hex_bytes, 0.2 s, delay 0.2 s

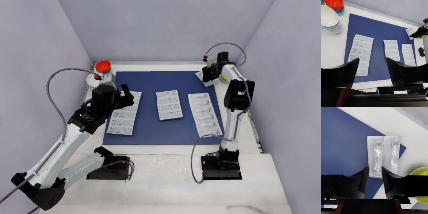R 325 812 676, -30 81 50, 88 3 48, 45. L -187 597 380, 10 51 85, 96 -26 5, 90. Camera 851, 0 88 48, 100 0 0

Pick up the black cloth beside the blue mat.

53F8955CE70682D9174D1800800800800800800000
